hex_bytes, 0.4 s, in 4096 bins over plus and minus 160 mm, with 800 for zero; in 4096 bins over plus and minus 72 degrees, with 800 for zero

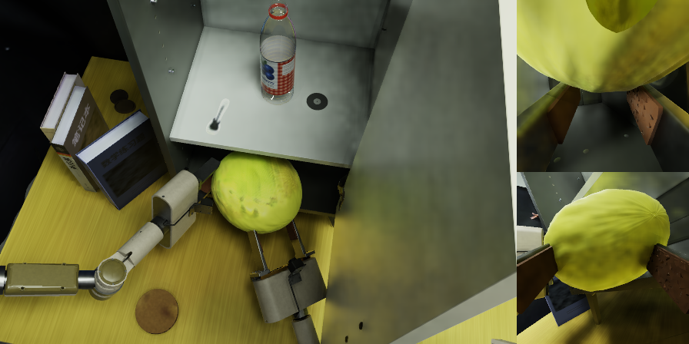R 28 923 346, -31 -37 88, 81 38 45, 84. L -97 902 465, 52 30 80, -15 95 -26, 44. Camera 1107, 0 89 46, 100 0 0

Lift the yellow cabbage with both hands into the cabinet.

78F91792E8047F08000007647DE9848008008007A3
